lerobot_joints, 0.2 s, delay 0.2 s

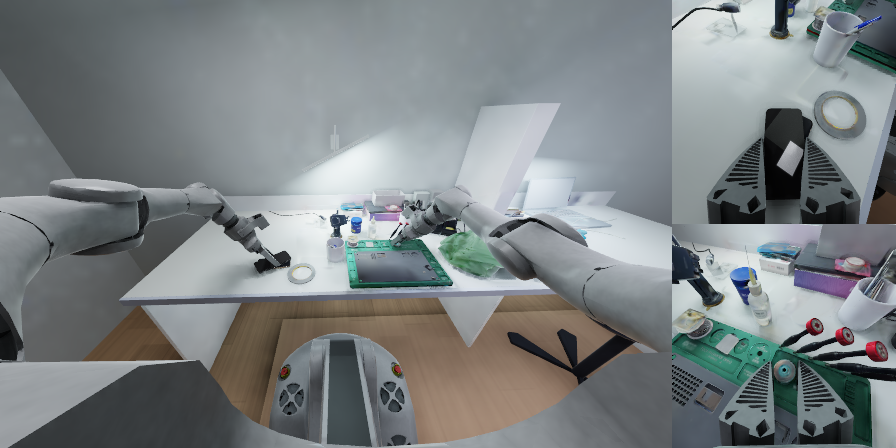R joints -28 -27 -35 -44 13 -51 37, 518 -285 36, 52 24 -82, 41 -91 0, 44. L joints 3 43 104 -46 -50 23 -56, 410 296 31, 23 -38 -90, -81 -58 5, 71. Base. Camera -236 28 577, 87 -1 -50, -2 -100 0
{"right_j1.pos": -27.8, "right_j2.pos": -26.7, "right_j3.pos": -34.8, "right_j4.pos": -44.4, "right_j5.pos": 13.4, "right_j6.pos": -50.8, "right_j7.pos": 36.9, "right_grip.pos": 36, "left_j1.pos": 2.7, "left_j2.pos": 43.5, "left_j3.pos": 104.2, "left_j4.pos": -46.3, "left_j5.pos": -50.4, "left_j6.pos": 23.2, "left_j7.pos": -56.0, "left_grip.pos": 59, "forward.pos": 0.0, "left.pos": 0.0, "turn_left.pos": 0.0}

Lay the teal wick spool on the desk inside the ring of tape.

{"right_j1.pos": -27.9, "right_j2.pos": -26.5, "right_j3.pos": -34.8, "right_j4.pos": -44.7, "right_j5.pos": 13.4, "right_j6.pos": -51.0, "right_j7.pos": 36.4, "right_grip.pos": 37, "left_j1.pos": 2.7, "left_j2.pos": 43.5, "left_j3.pos": 104.2, "left_j4.pos": -46.3, "left_j5.pos": -50.4, "left_j6.pos": 23.2, "left_j7.pos": -56.0, "left_grip.pos": 50, "forward.pos": 0.0, "left.pos": 0.0, "turn_left.pos": -0.1}
